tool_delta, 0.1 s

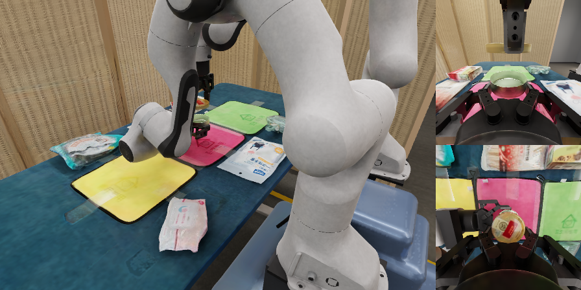R -64 362 913, 0 100 0, 59 0 81, 74. L -70 448 916, 58 13 81, 81 1 -58, 73. Camera 520, 0 50 86, 100 0 0

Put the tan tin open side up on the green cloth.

R501501502500500500460 L500501500500499500460
